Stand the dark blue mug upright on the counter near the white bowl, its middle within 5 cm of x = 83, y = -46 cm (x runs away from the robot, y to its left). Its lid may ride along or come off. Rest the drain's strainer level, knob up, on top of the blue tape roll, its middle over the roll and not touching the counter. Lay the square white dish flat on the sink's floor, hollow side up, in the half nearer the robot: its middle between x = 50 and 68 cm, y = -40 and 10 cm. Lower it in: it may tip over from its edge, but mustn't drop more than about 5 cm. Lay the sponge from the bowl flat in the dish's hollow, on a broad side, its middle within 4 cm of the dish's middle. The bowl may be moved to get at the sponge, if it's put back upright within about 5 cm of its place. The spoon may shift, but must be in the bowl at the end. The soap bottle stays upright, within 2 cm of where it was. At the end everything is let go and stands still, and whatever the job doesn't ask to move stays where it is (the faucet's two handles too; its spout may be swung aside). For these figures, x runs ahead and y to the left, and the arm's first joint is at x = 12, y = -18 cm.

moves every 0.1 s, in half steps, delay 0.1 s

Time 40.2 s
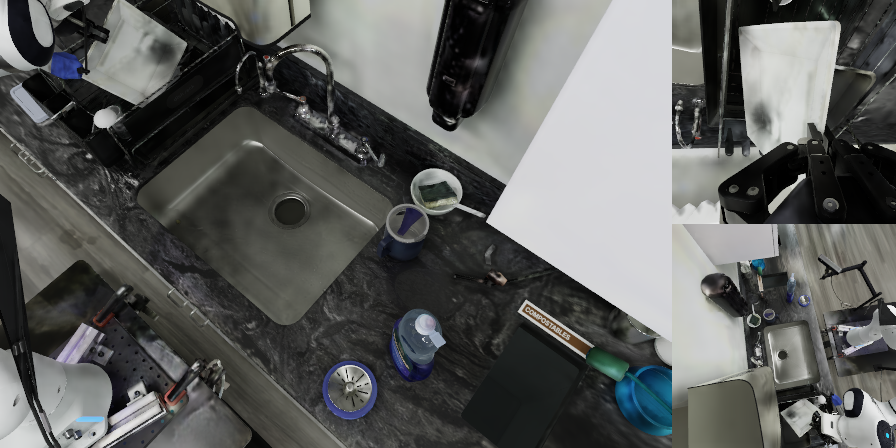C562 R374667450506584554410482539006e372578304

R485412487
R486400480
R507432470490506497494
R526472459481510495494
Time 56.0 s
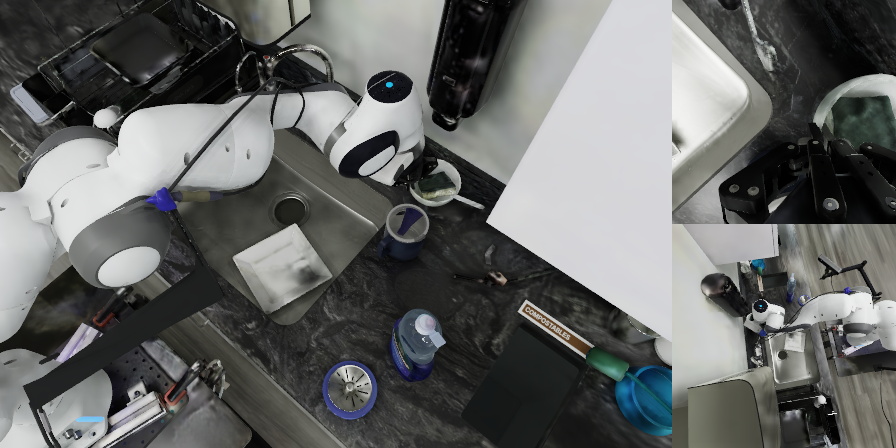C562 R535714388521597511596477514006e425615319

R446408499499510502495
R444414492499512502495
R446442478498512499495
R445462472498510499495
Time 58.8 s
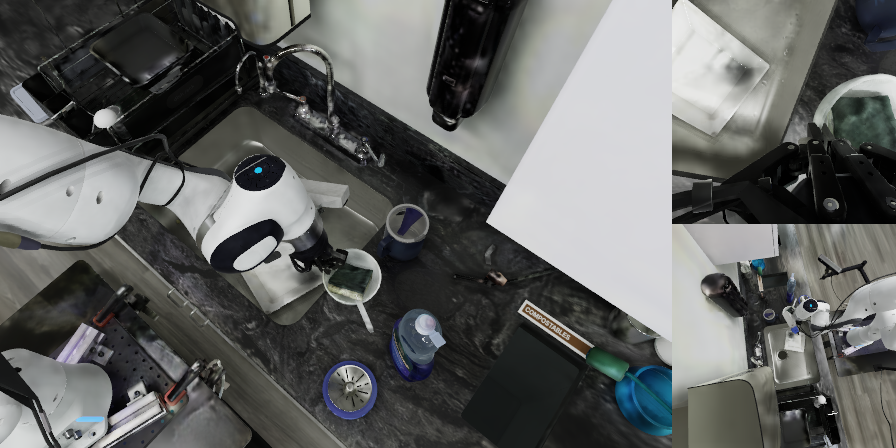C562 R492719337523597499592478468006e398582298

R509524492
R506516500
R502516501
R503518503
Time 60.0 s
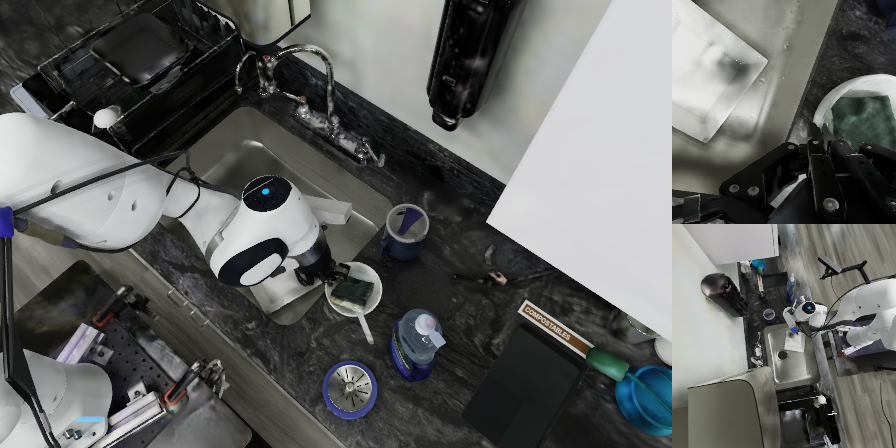C562 R493727335523597499592478467006e403586302

hold
hold
hold
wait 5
R500500500500502500516
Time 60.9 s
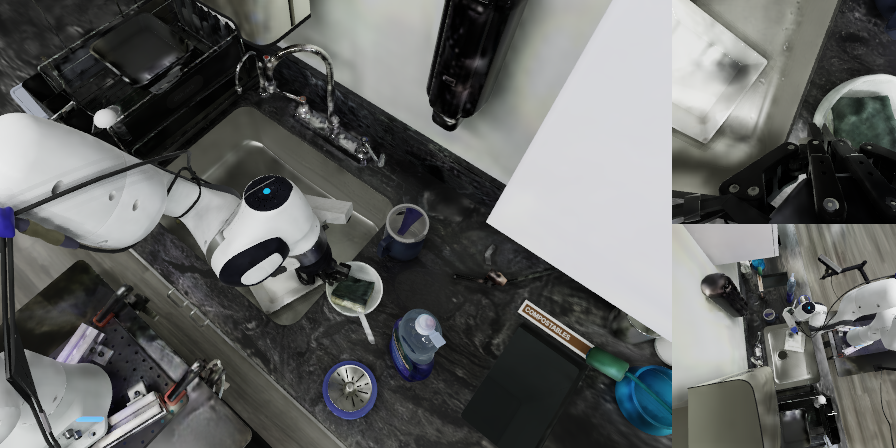C562 R494727335523597499592478467006e403586302

R500500500500502500516
R500500500500500500515
R497500500500500500506
R492476501
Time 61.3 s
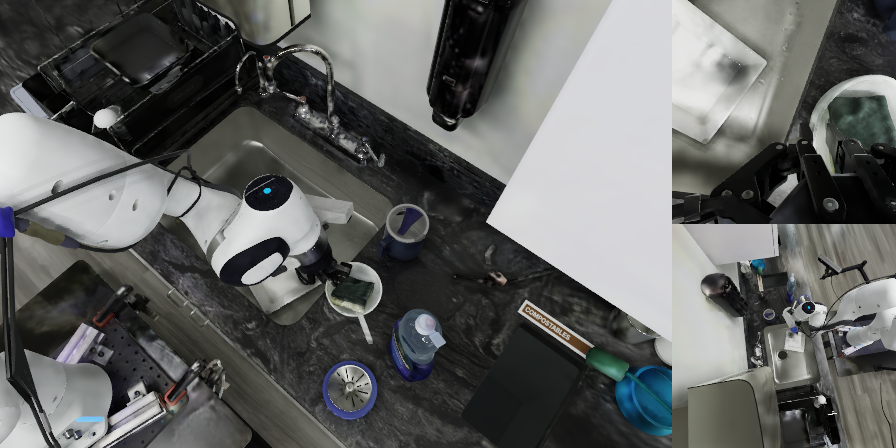C562 R494727336523597499592478467022e402585301

R487452500
R494446495488502505540
R505462491476504513540
R524486497469506515540
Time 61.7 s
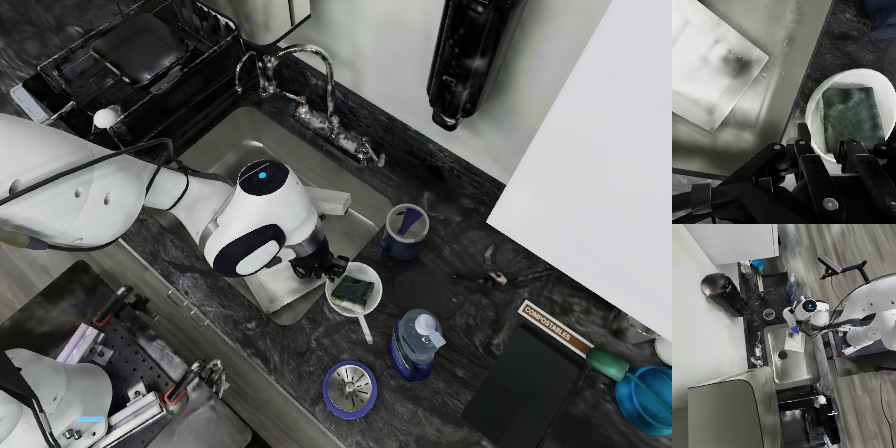C562 R492719335520598494592479468030e399583299

R531496497467506514540
R536502488470506511534
R536502491475504511525
R532500490481502510515e522534545
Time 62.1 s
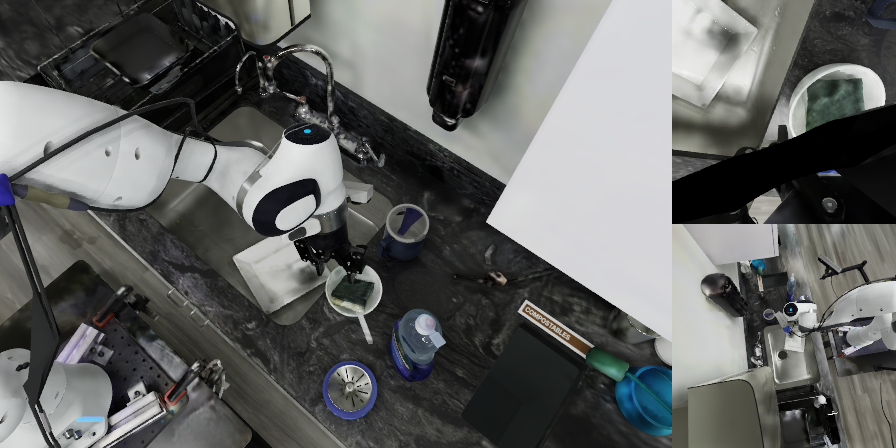C562 R499718333509595470593482468072e404589308

R517500496490502505506e510520532
R513502500493502502500
R511502496493500502500
R519504493492502504500
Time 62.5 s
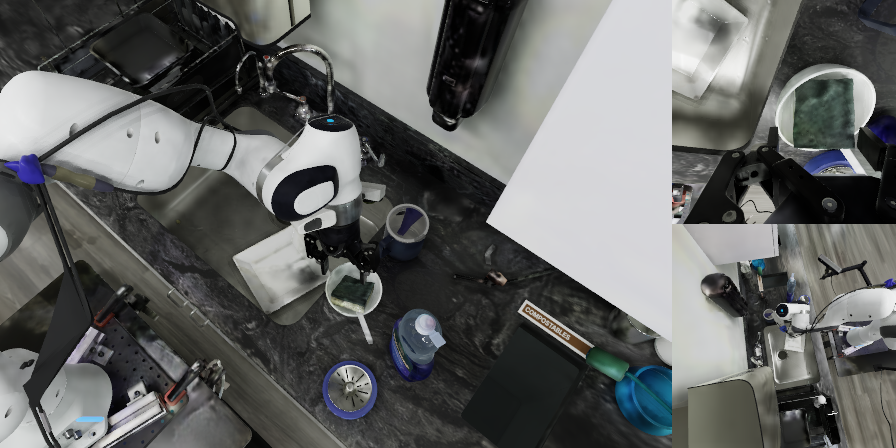C562 R502719332505593463593482469078e407593314

R517506496495502503500
R514504496495500503500
R514504496495500503500
R510502498
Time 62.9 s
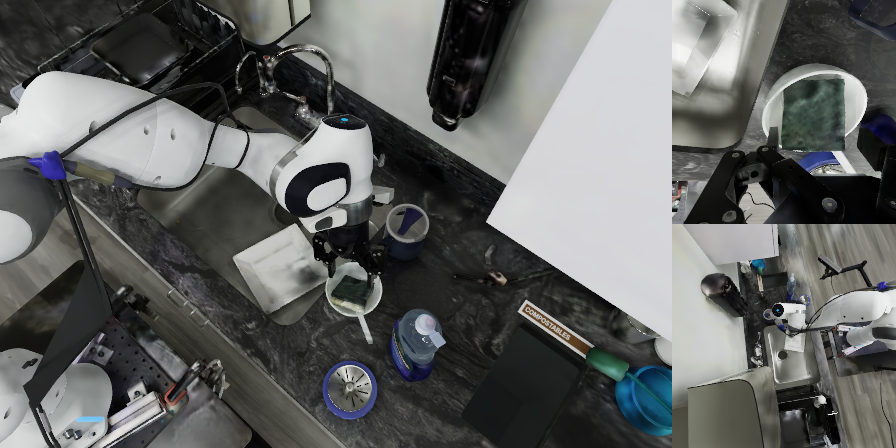C562 R505720331503591460594483469078e409596316

R507502501
Re496504507
Re495502509
hold
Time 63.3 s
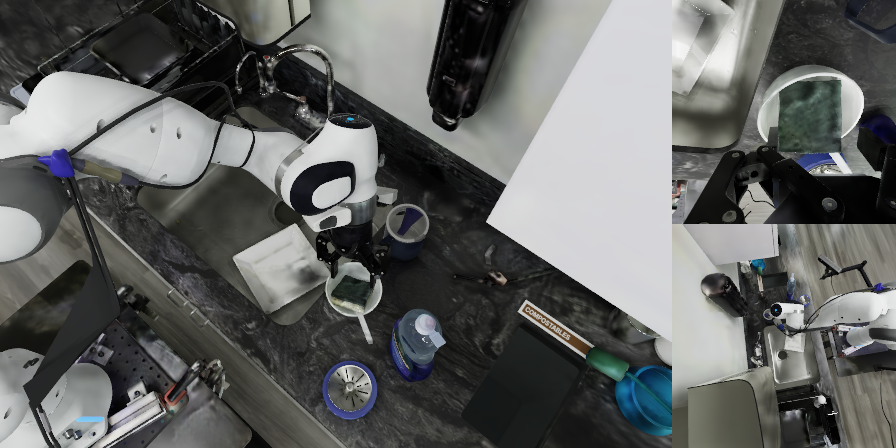C562 R505720331502591459594484469078e410597317

hold
hold
hold
hold
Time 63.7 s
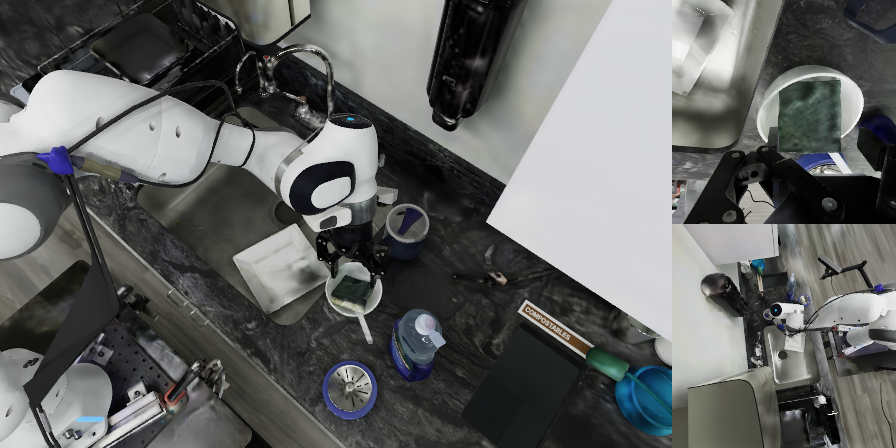C562 R506720331503591459594483469078e410598318

hold
R498520487496496499500
R494542476493492499500
R496550473493494499500
R501538480
R503518490
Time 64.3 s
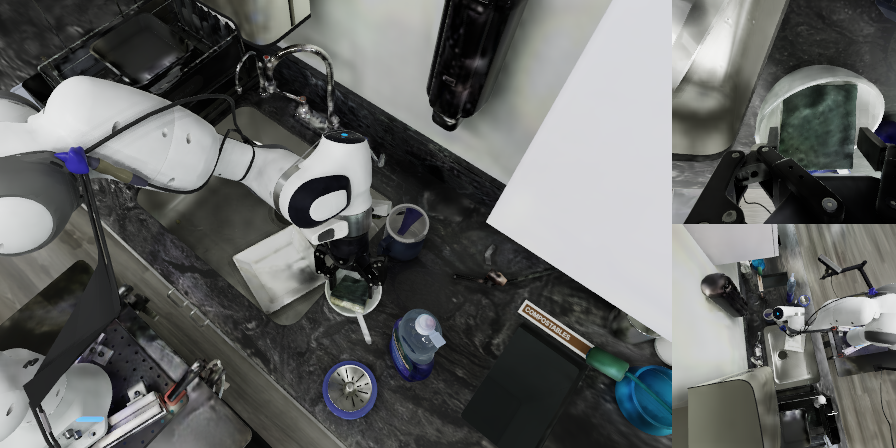C562 R505728327504589455595482473078e411600320

R501514493
R498510496500500500460
R498504499500502500460
R500500500503502500460
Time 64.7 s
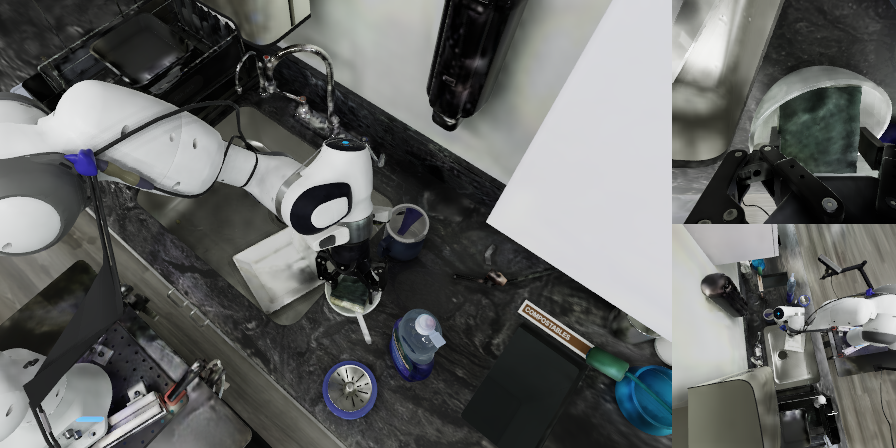C562 R505730326504589455595482473070e412601320

R499500502502500501460
R498500499500500500460
R497500500500500500460
R498500499500500500460
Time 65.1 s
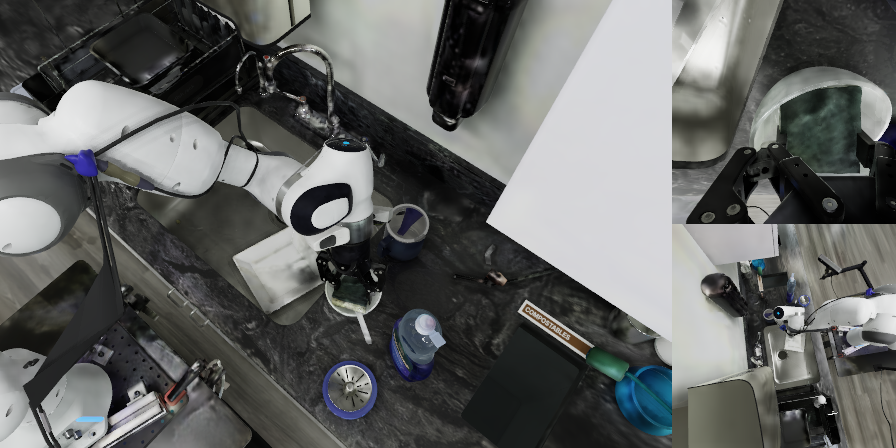C562 R505730326504589456594482473064e412601320

hold
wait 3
R498476512
R498452524
R496434533
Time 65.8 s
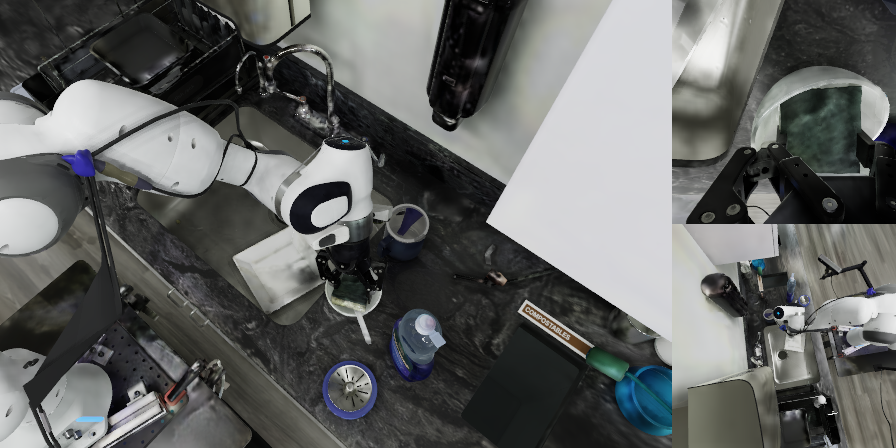C562 R505726328505590456594482473064e411600320

R495436530
R498468514e485496508
R500490503e491502511
R500506500
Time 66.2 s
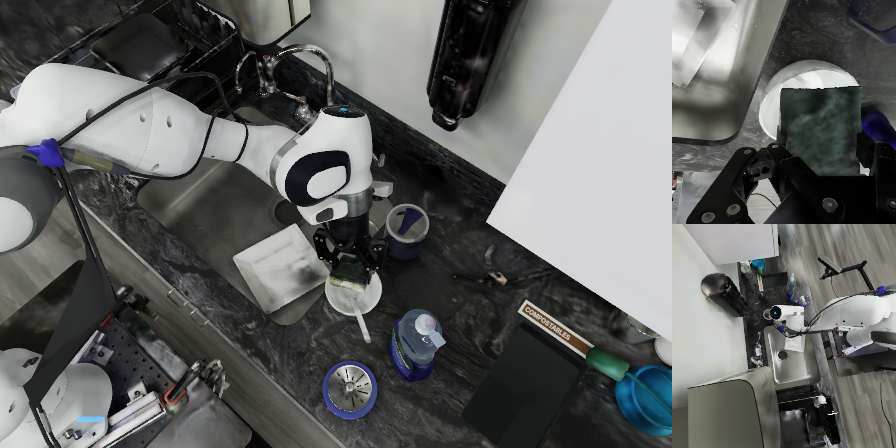C562 R504717332504590456594482473064e408597319

R502504501
hold
hold
hold
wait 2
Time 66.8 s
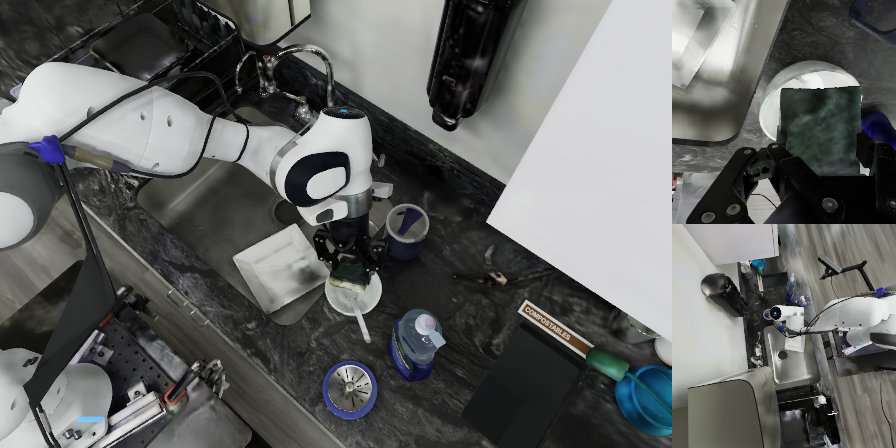C562 R505718332504590456594482473064e407597319

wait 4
R481496513506500500490
R462492526513502498490
R443488536517502496490
R442488535517502496490
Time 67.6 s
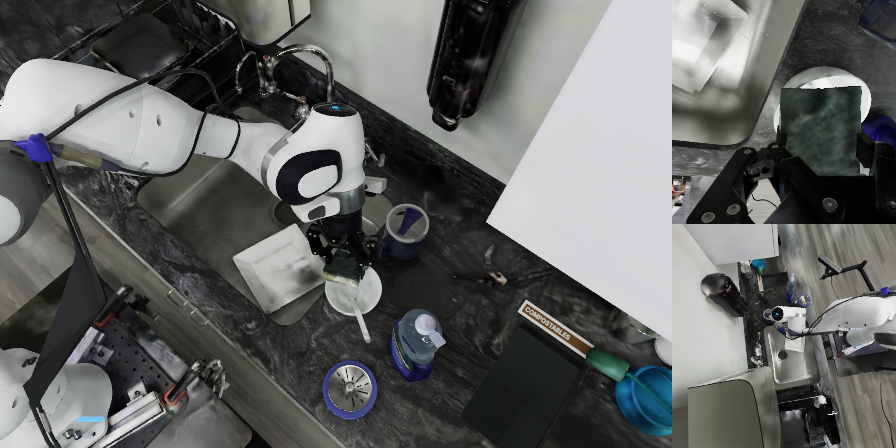C562 R499716337505592462594483470064e404593317

R443498536518502497490
R443504536519502495490
R443518533522502495490
R445526532524502497490
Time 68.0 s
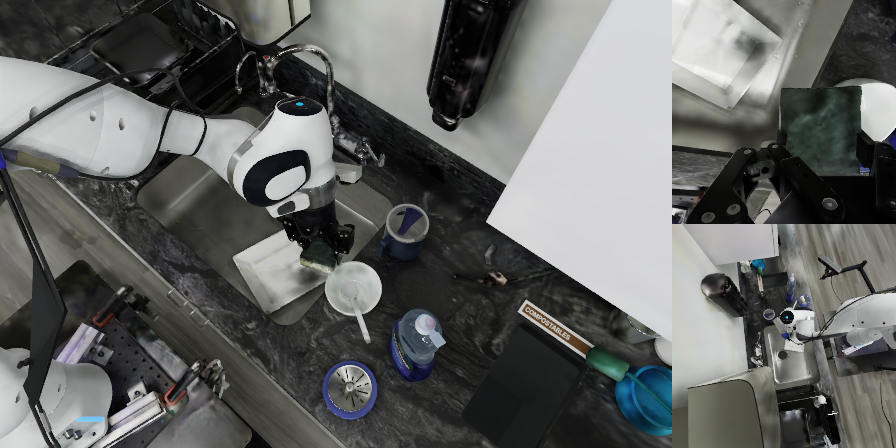C562 R487717345507597475593485467064e397587312

R453538528524502497490e482490493
R460544526524502497490e487496502
R461552525523502498490
R465554520520502498490
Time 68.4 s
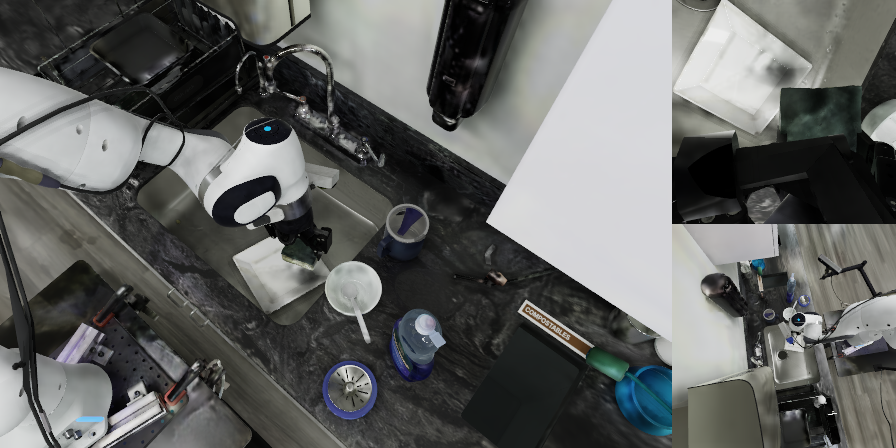C562 R478726351509599492592489463064e395586311

R469556518520500498490
R468556520517500499490
R469558515516502500490
R472558518516502500490
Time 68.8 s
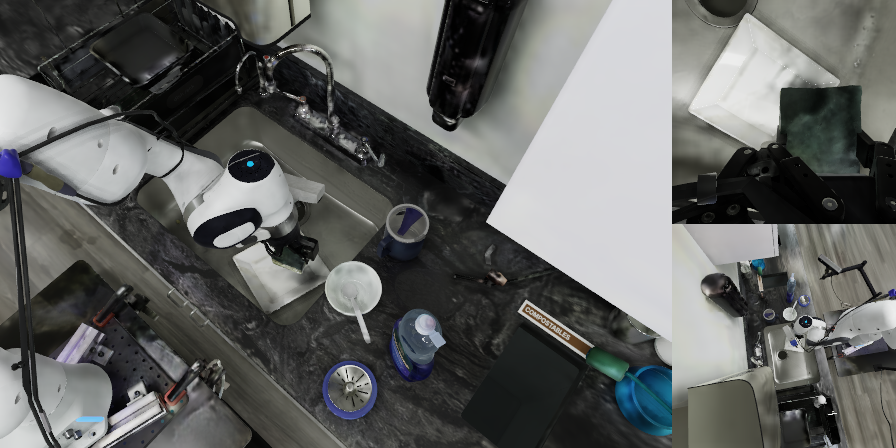C562 R471738354509600503592493461064e399589313

R473558516516500500490
R473560514514500499490
R471558515513500500490
R473558516513500500490
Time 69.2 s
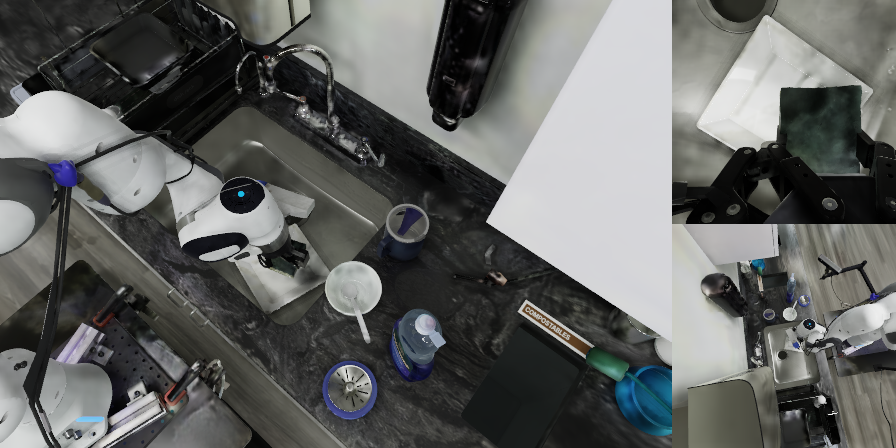C562 R465751357509599512591497460064e407595315

R477556515513500500490
R483554514511502499490
R489534509508502499490
R495526509
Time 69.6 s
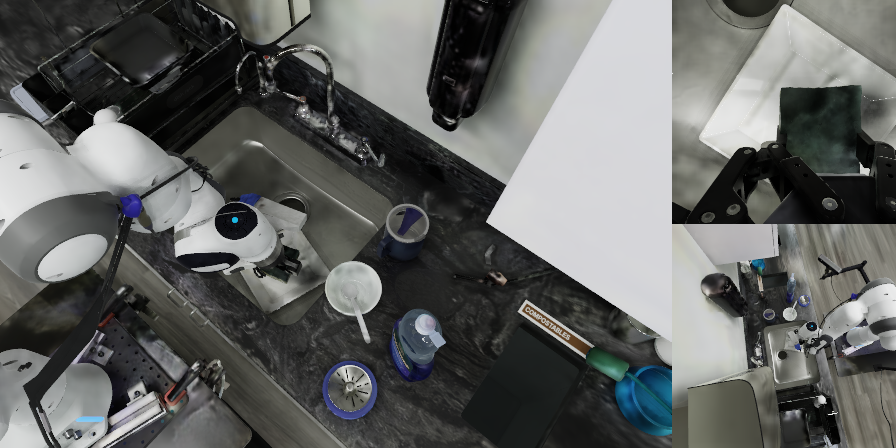C562 R462762358509598519591499459064e418602314

R496524507
R496530507
R498518506
R500510506
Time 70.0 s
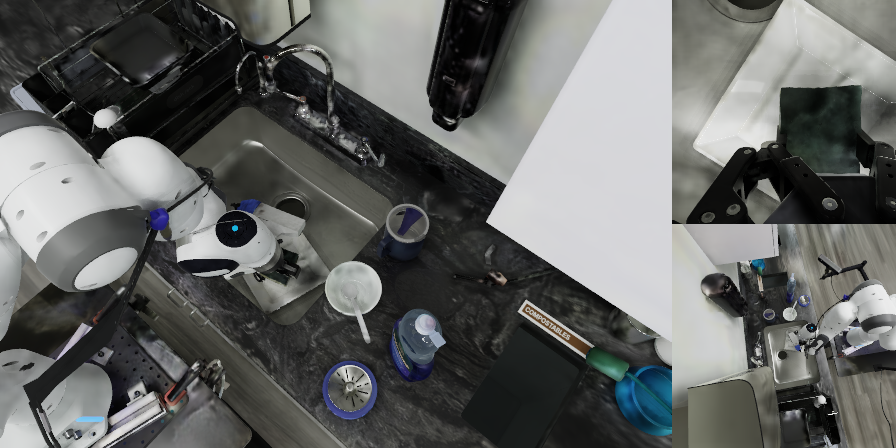C562 R461767359509598519591500459064e423607314

R502510504
R500516503
R502514504
R500510506
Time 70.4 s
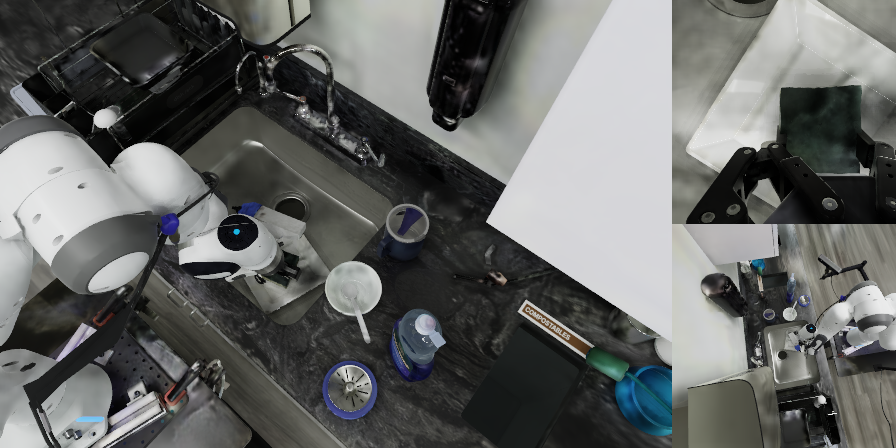C562 R461770358509598519591500459064e425610314

R500510506
R499510504
R500504506
R500498506
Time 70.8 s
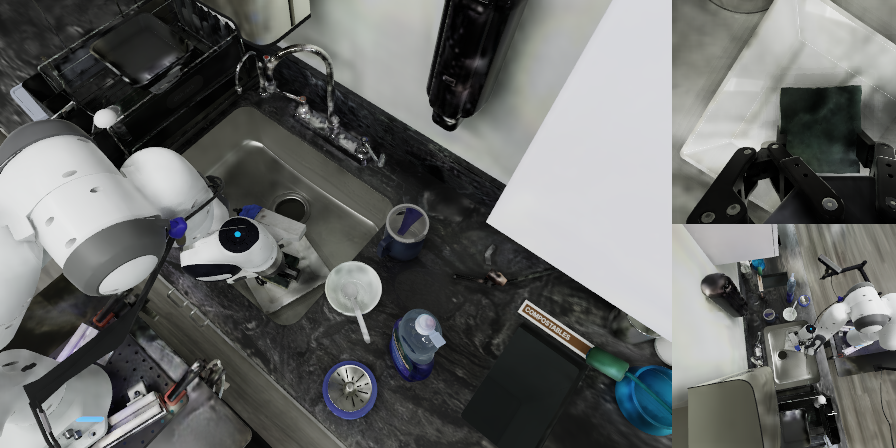C562 R461772359509598519591500459064e426612315

R500496506
R499498504
R499498504
hold
hold
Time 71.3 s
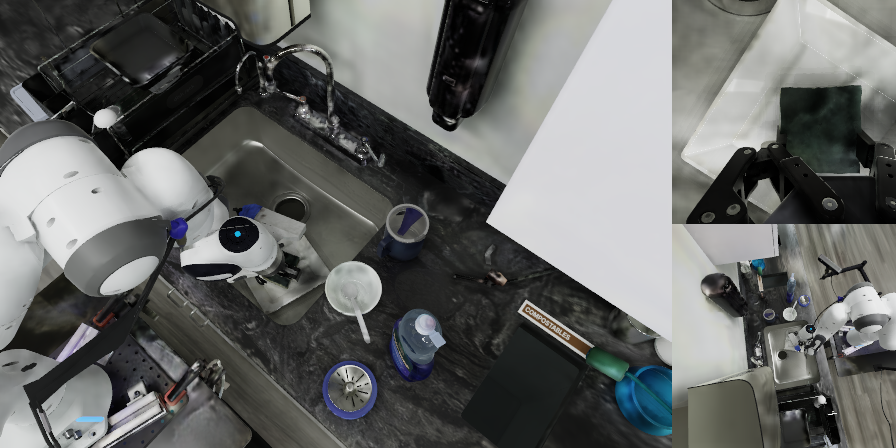C562 R461772359509598520591500459064e427612315

hold
hold
R500500500502500501518
R500500500502500501518
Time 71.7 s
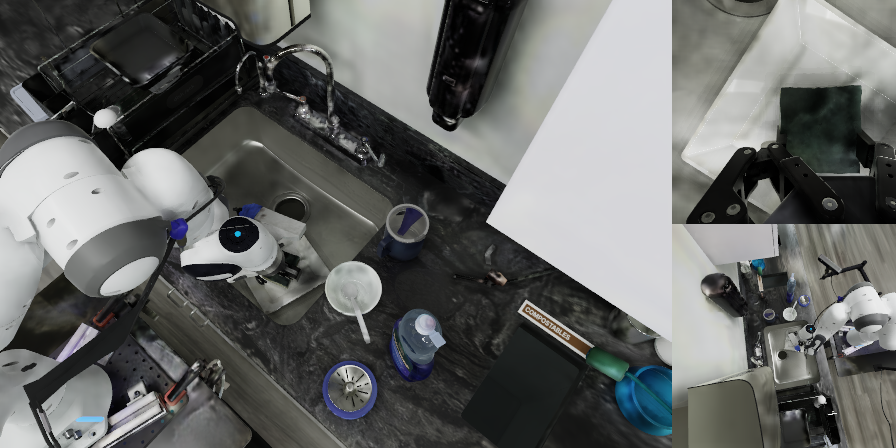C562 R461772359509598520591500459064e427612314

R500500497500500500518
R498500499500500500511
R499474502
R501448498
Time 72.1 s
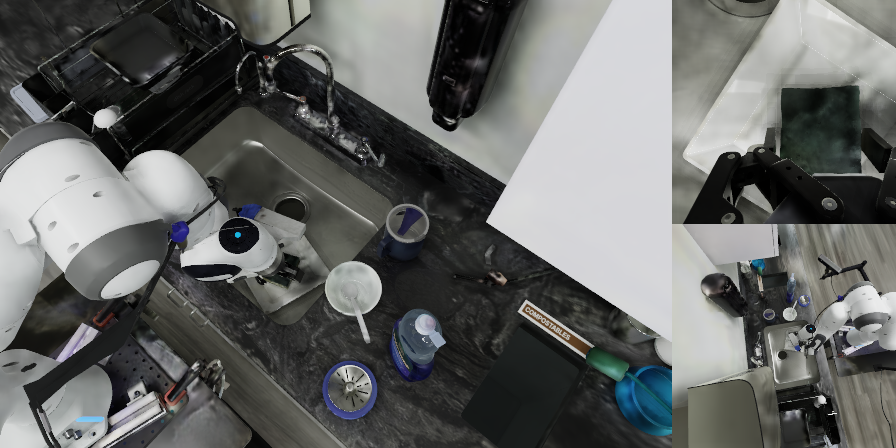C562 R461771359509597520591500459082e426610313

R510414488497498497500
R521402476493498496500
R531404466490500494460
R537408463488500493460
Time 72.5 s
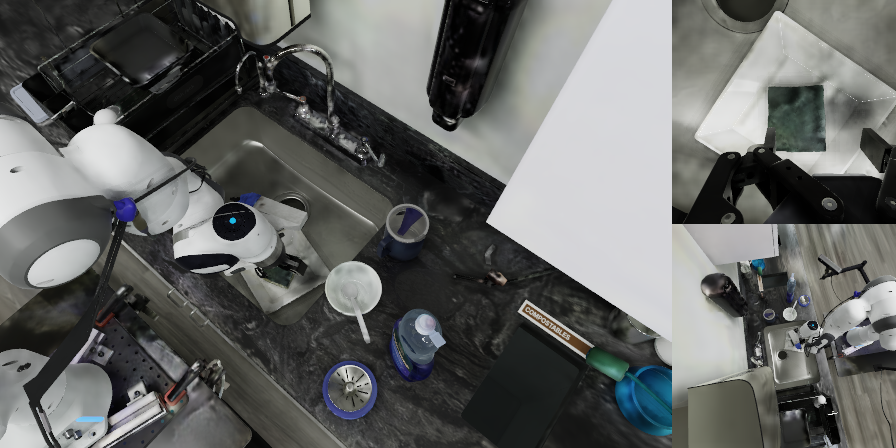C562 R466751356513598517591495460079e412596311

R540414458486498491460
R542414457488498493460
R549416455488500493463
R553420450488500493473
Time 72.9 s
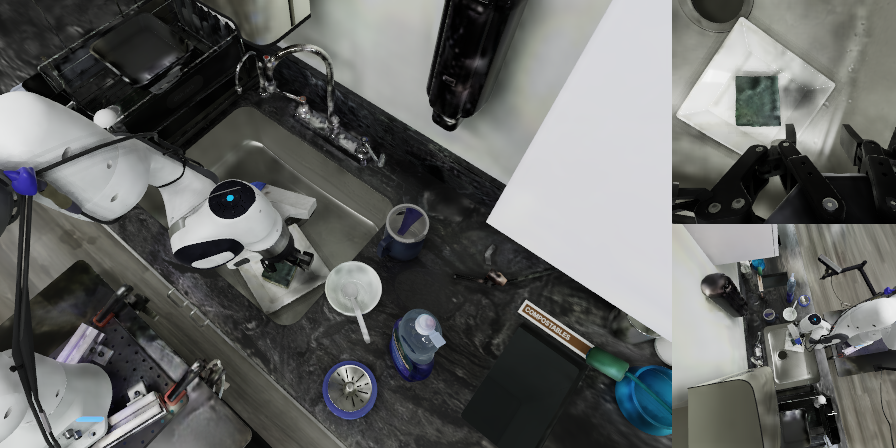C562 R474735349518598511591487461044e399587309

R554426451486498491483
R556430453488496493493
R550448459487496497500
R545464465487496502500
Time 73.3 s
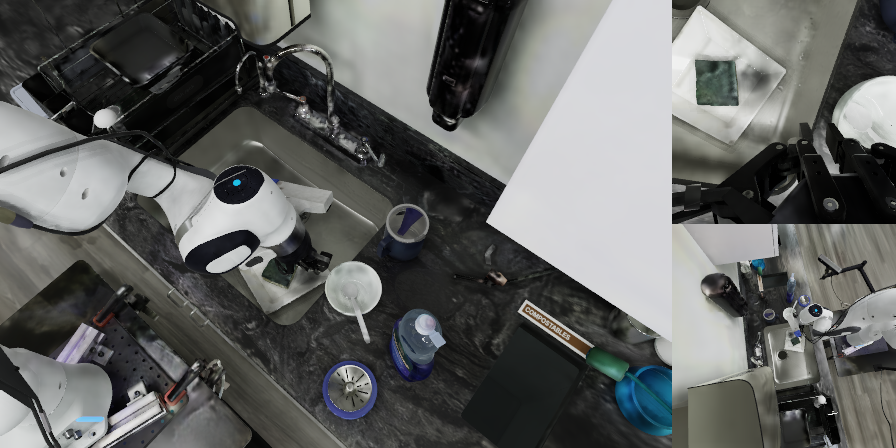C562 R486720339524597503591478465022e393582303

R524484487493498502500
R508496496
R496504499
Re497502510
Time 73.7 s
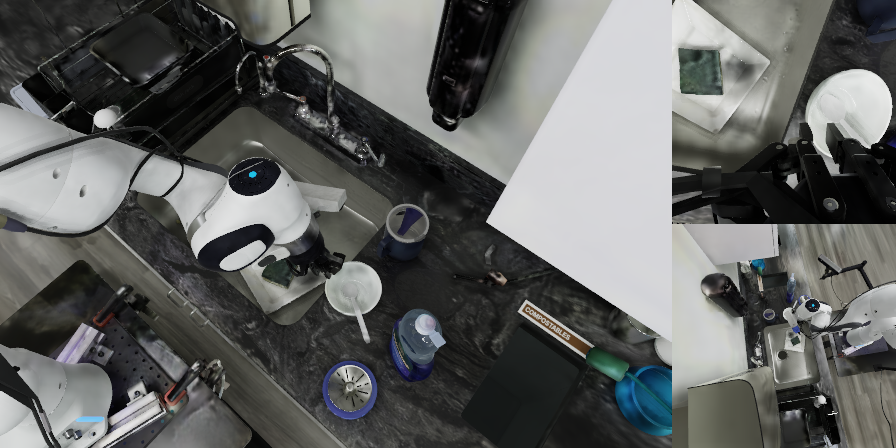C562 R491717336523597499592478467022e392581302

Re497502510
hold
hold
hold
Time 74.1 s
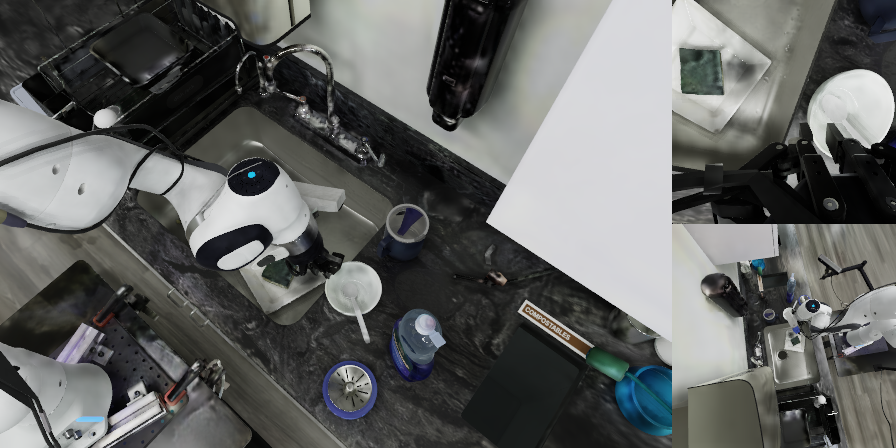C562 R491717336523597499592478467022e392581303

hold
hold
hold
hold
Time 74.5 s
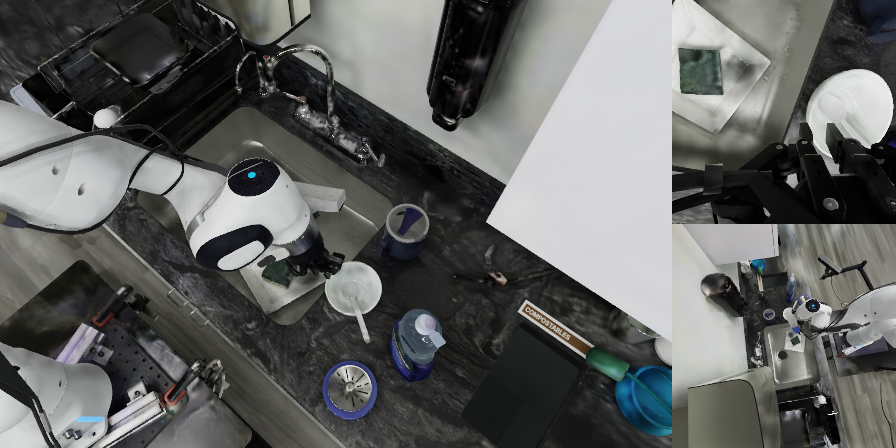C562 R491717336524597499592478467022e392581303

hold
hold
R506526500
R510548501
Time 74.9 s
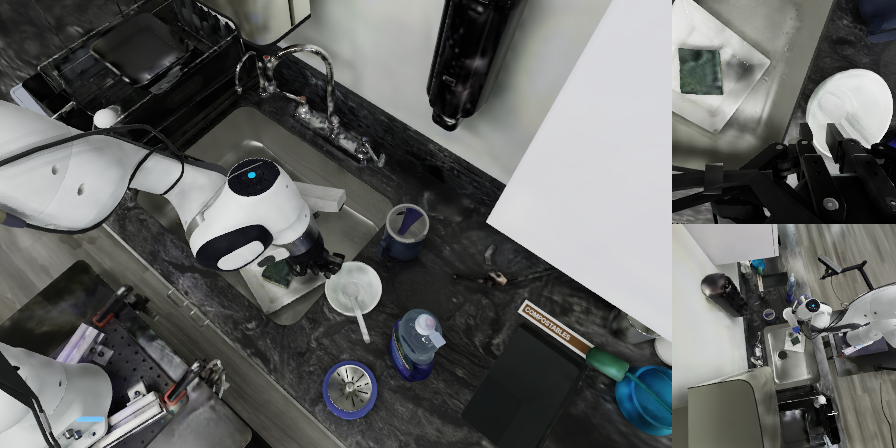C562 R490718336523597500592478467022e393582304

R512540502
R510528503
R507522504
R507522498
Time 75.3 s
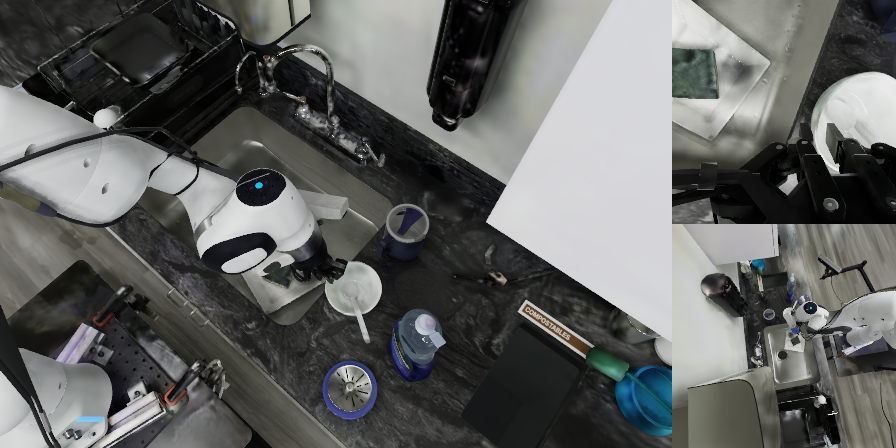C562 R492725336523597499592478467022e396585309

R509518502
R505510507
R504508501500500500479
R504506498500500500479
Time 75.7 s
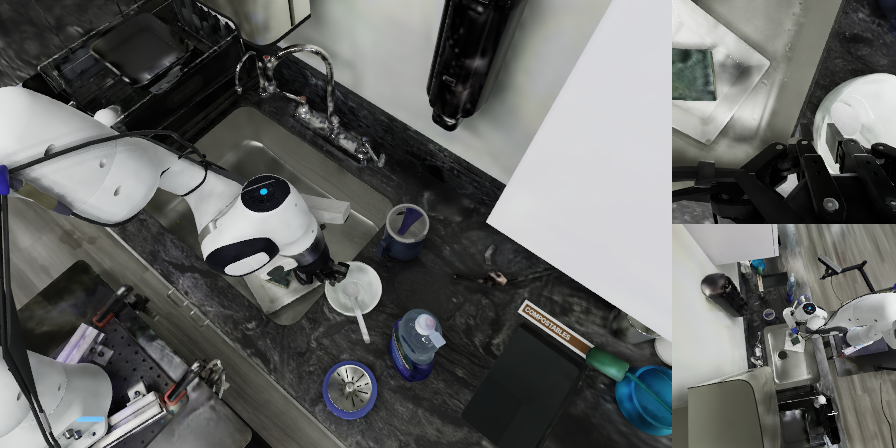C562 R493728336523597499592478467020e398587311

R502500501500500500482
R502500501500500500492
R500502500500500500495
R500502500500500500495
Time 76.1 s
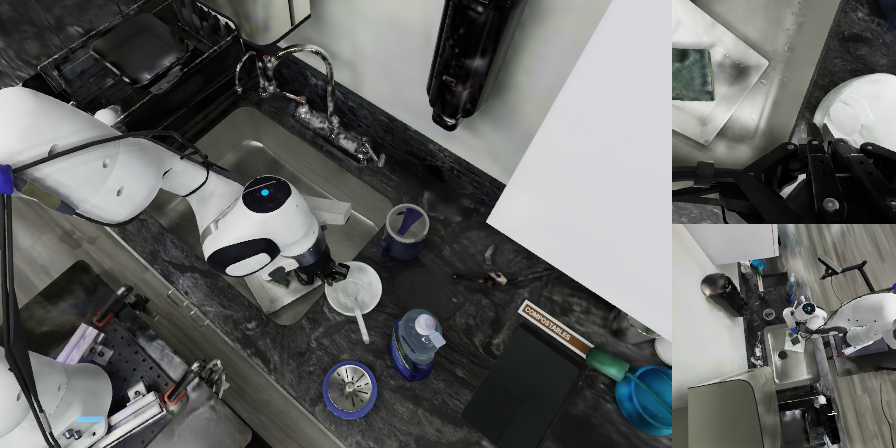C562 R493728336523597499592478467006e398587311

R500502500500500500495
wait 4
R500490500
R500478500
R500464500
R499460502
R498478499
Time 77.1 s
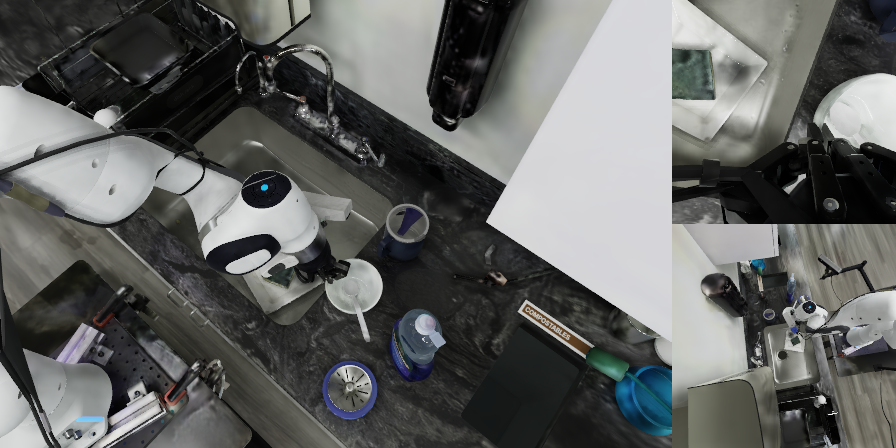C562 R493723336523597499592478467006e397586309

R500492500
hold
R503496503
R503496503
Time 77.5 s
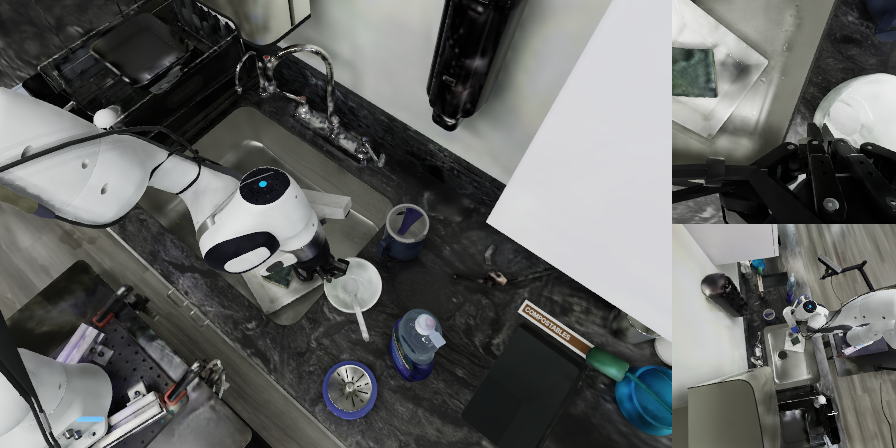C562 R493723336523597499592478467006e396585308

R503496503
hold
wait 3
R498474512500496500495
R496450520500492500495
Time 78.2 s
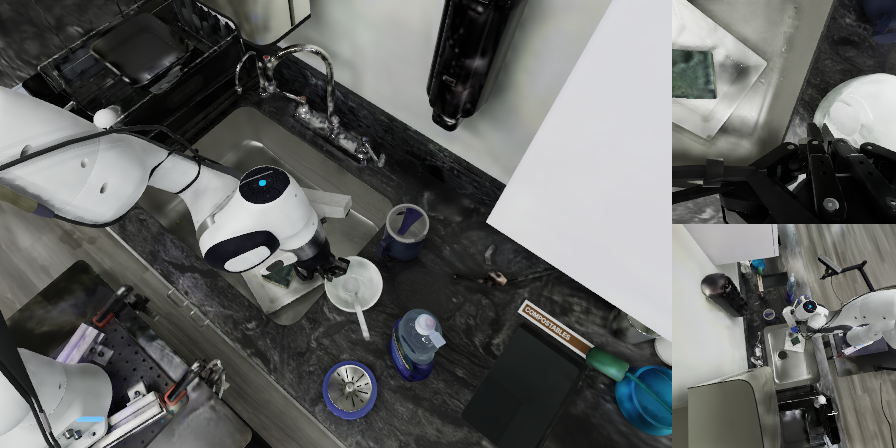C562 R493721337524597499592477468006e394583306

R490416536500488503495
R489402541499486502495
R500406552499486502495
R508420556499486502495
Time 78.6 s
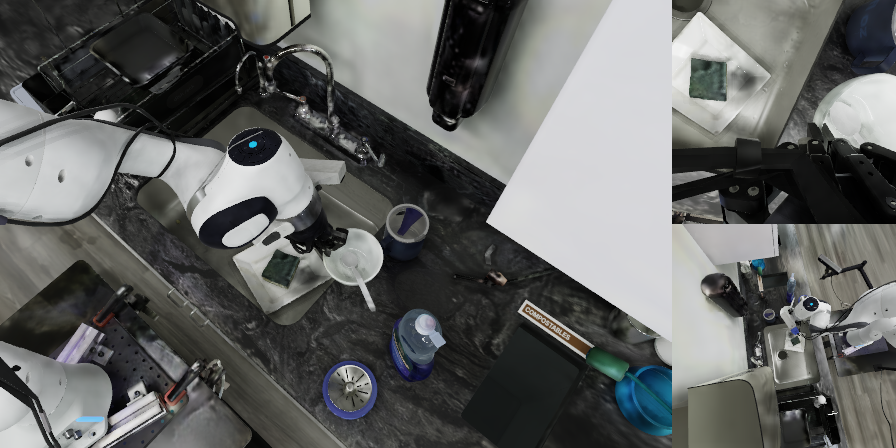C562 R492704345524597502595477476006e390580299

R523448556499486502495
R528464557500488500495
R535482555500490500495
R539484556499490502495
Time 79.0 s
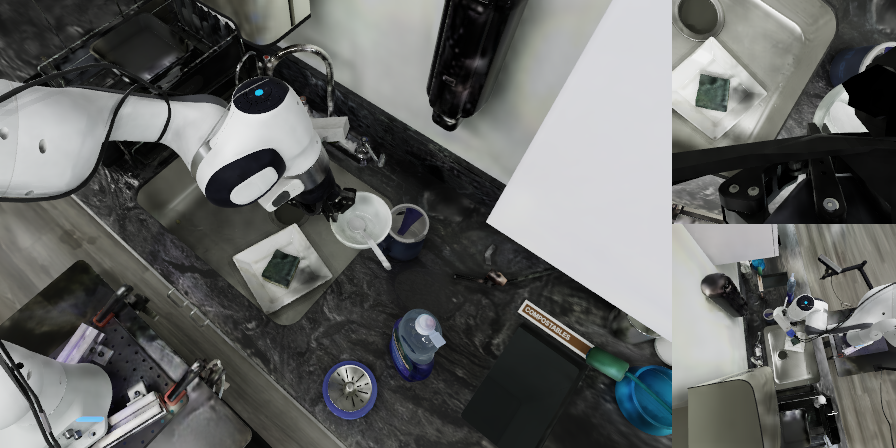C562 R498693358524597504596477486006e389580301

R542488556499490502495
R545492556500492503495
R543500555502492501495
R546502554500492503495
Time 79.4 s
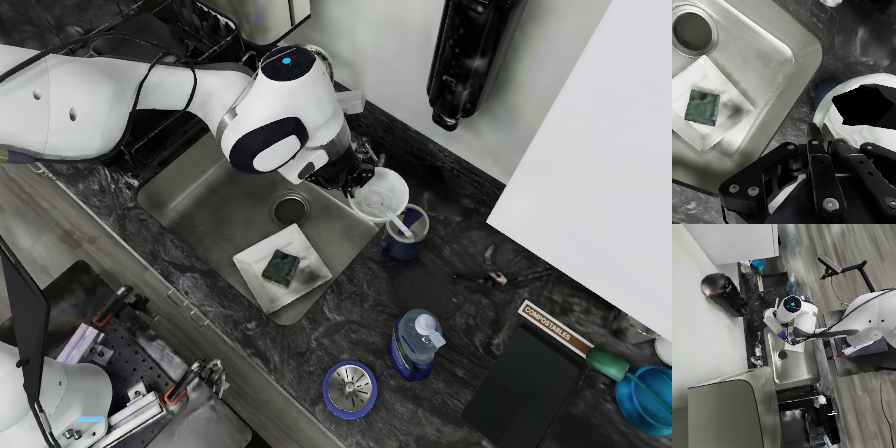C562 R507691369523597505597477492006e394586312

R546504554499492502495
R547508556500492503495
R549512554502490501495
R550516550502490501495
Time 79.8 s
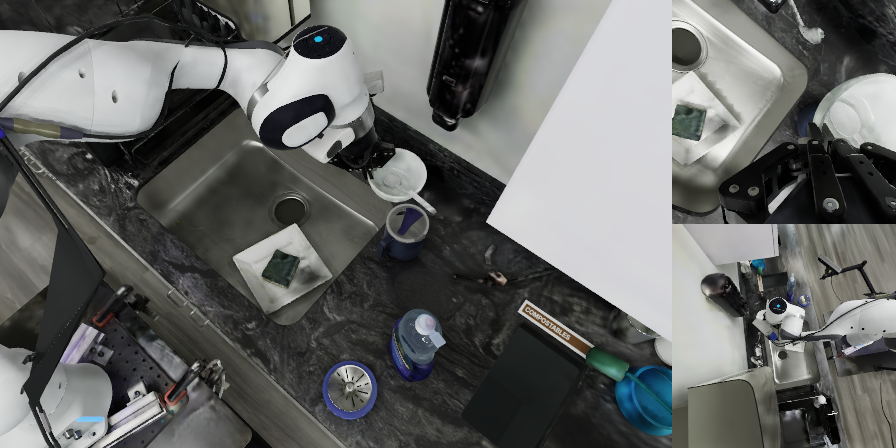C562 R516692380523597506597477499006e401595320

R551524545502490501495
R550530543500490503495
R550540531500490503495
R547546524502490501495
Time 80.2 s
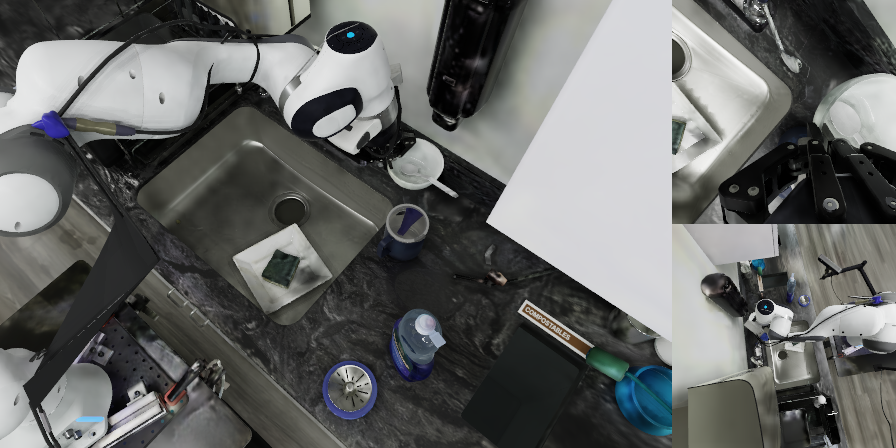C562 R527699388522597507597477505006e410605326

R539556509502490501495
R534562500502490501495
R531562495502490501495
R529558493502492501495
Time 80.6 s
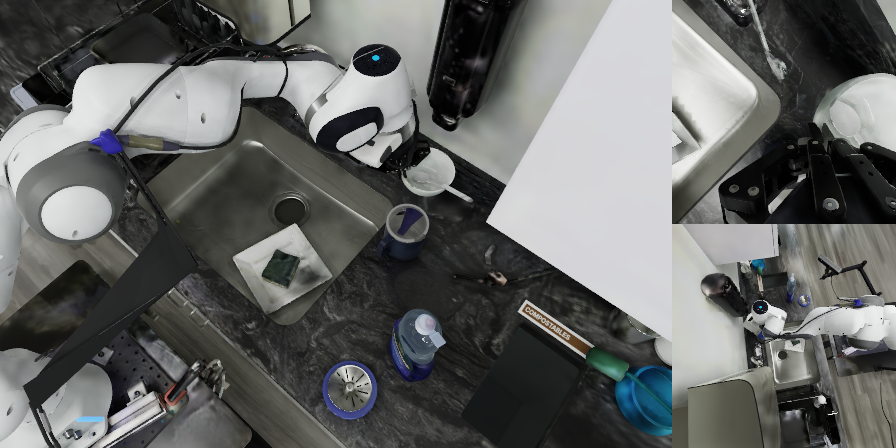C562 R534711388521597509597478512006e417615328

R518536497
R514530499503496500495
R510530501503494500495
R512540495
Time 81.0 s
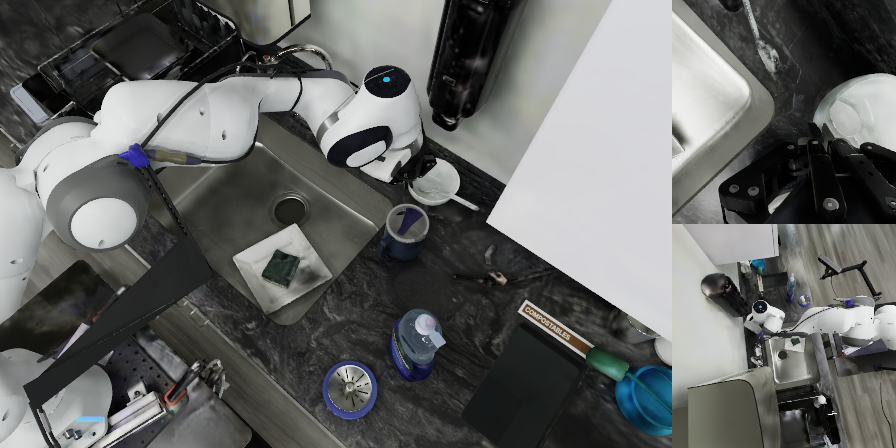C562 R537718387521597510596477516006e421620329

R511530496
R506518502
R500514503
R502520501502498501495
